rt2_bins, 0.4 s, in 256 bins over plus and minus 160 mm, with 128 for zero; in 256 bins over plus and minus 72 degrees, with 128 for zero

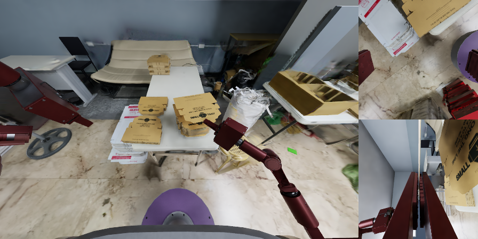R 500 -144 233, 68 73 -1, 0 0 -100, 1. L 438 371 348, 25 -1 -97, -60 -79 -15, 92. Camera 185 -2 637, 63 -1 -77, 0 -100 1

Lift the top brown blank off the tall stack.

0 133 143 124 126 135 148 255 128 128 128 128 128 128 0
